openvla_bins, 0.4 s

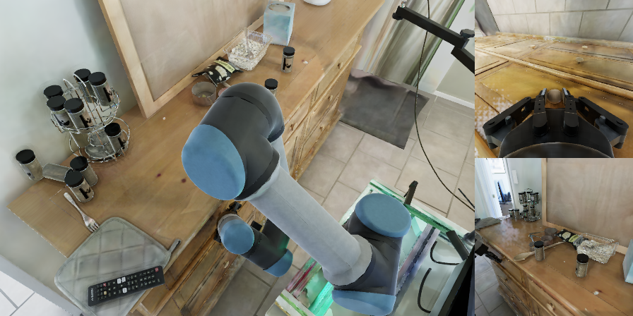R -41 196 1051, -15 2 99, -49 86 -9, 34. Camera 1054, 0 -62 -78

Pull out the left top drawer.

135 130 124 127 129 129 0
